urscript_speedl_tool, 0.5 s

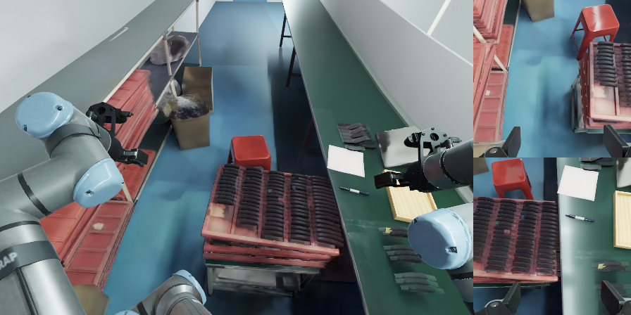R 450 517 402, 6 89 45, 100 -3 -7, 88. L -291 510 458, 2 88 47, 100 -1 -4, 88. Camera 931, 2 72 69, 100 -3 0

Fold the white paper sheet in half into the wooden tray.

speedl(in_tool([0.084, 0.058, 0.117, -0.02, -0.05, 0.05]), a=5) # right
rq_move(0) # right
speedl(in_tool([0.000, 0.000, 0.000, 0.00, 0.00, 0.00]), a=5) # left
rq_move(0) # left
